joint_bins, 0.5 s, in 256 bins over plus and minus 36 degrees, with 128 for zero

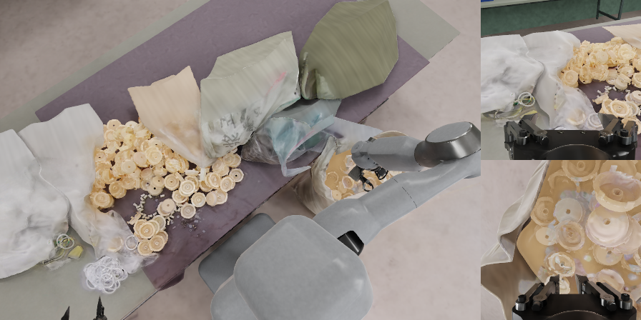R joints -41 -22 -58 111 -16 -17 -45, -2 -657 -26, -33 -42 -85, 94 -2 -35, 22. L joints 136 -51 -111 -123 -56 31 47, 303 449 243, 78 -30 -56, -37 -93 -2, 88. Camera 121 6 1201, 23 -19 -95, -64 -77 0

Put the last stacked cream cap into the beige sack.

114 96 174 139 172 175 99 67 128 128 128 128 128 128 128 255
